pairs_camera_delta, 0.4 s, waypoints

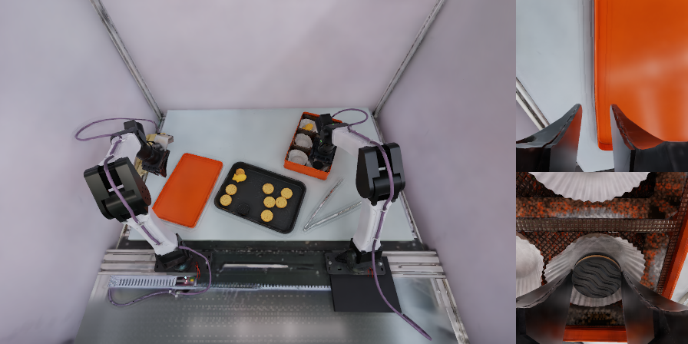R 267 -37 967, 12 26 96, 94 29 -20, 44. L -402 3 906, 11 29 95, 95 24 -18, 27. Camera 857, -3 -51 -86

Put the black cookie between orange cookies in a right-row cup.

R: position x=+0 y=+1 z=-1 rotation rx=+0.0 ry=-0.6 rz=-0.2 grip=+15 | L: position x=+0 y=+0 z=+0 rotation rx=-0.1 ry=+0.0 rz=+0.0 grip=-1
